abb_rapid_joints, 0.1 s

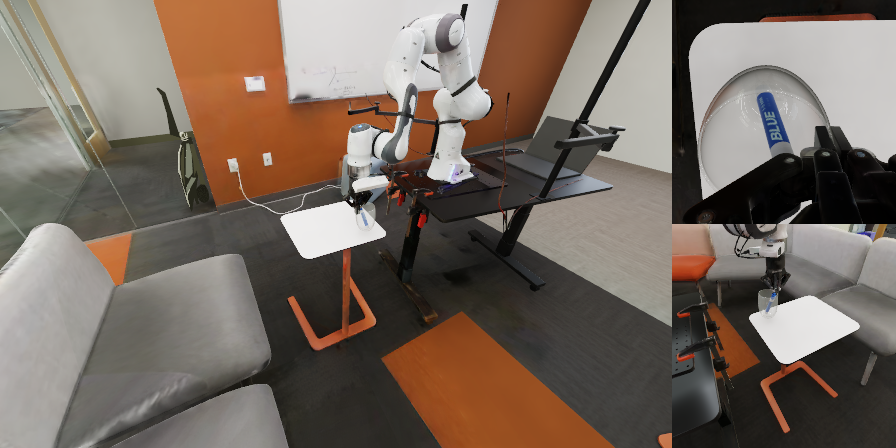R joints 8 30 4 -131 -6 160 102, 502 116 117, -2 1 -100, 100 7 -2, 5. Camera 884 961 691, -26 -78 -57, -95 32 0
MoveAbsJ [7.8,30.0,4.1,-130.9,-6.5,159.7,102.1], vmax, fine, tool0;
g_MoveTo 5.0;

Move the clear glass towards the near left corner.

MoveAbsJ [9.5,29.9,2.2,-133.4,-7.3,163.5,104.5], vmax, fine, tool0;
g_MoveTo 0.2;
